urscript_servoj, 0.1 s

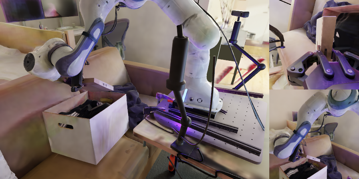R joints 27 47 21 -91 -55 91 47, 516 256 401, 14 -79 -60, -36 53 -77, 26. Camera -207 801 817, 51 -72 -47, -82 -57 0
servoj([0.4711, 0.8254, 0.3690, -1.5920, -0.9559, 1.5863, 0.8223])
rq_move(180)

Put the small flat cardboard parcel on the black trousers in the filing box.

servoj([0.5303, 0.9712, 0.3527, -1.3892, -0.9412, 1.5181, 0.7898])
rq_move(255)
